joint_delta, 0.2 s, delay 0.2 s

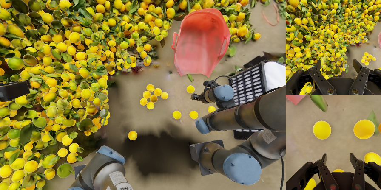R joints -74 -122 -152 7 85 38, 335 -383 58, 6 -7 -100, -40 -92 4, 67. L joints -46 -55 -110 -84 70 41, 380 378 606, 49 -2 -87, -2 -100 0, 88. Camera 239 94 958, 20 -11 -97, -16 -98 8

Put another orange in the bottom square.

R340458418637482462501
